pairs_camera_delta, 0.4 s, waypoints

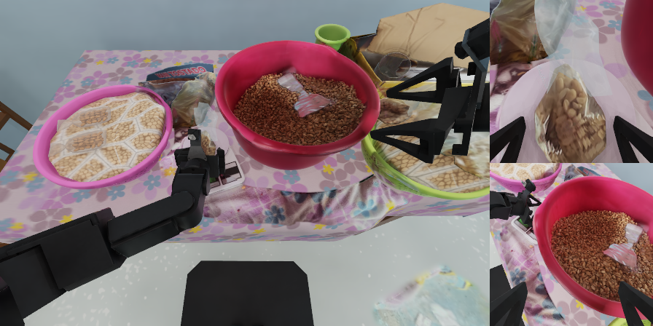R 222 -78 306, -65 -12 75, 50 -81 30, 85. L -119 -36 586, 0 -52 85, 100 1 1, 83. Base. Camera 529, 1 -51 -86

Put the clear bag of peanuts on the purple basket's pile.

R: position x=+0 y=+0 z=+0 grip=+1 | L: position x=+1 y=-2 z=+3 rotation rx=-9.1 ry=-0.1 rz=-0.9 grip=+1 | base forward=+0 left=+0 turn_left=+0.0
